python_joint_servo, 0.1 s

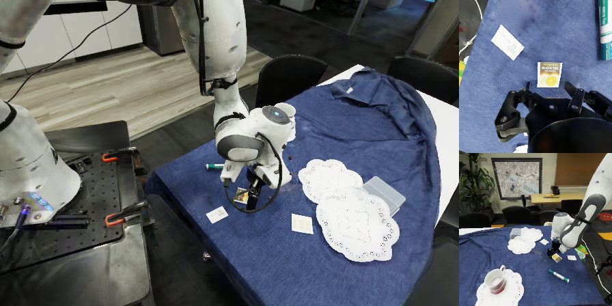R joints -8 48 -2 -118 6 165 19, 537 -107 8, -2 0 -100, 58 81 -1, 88. Camera 249 -473 677, 31 62 -72, 93 -37 9
arm.servo_j([-0.148, 0.839, -0.038, -2.064, 0.098, 2.885, 0.337])
arm.gripper.move(0.088)

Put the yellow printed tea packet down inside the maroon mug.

arm.servo_j([-0.153, 0.848, -0.035, -2.047, 0.105, 2.894, 0.341])
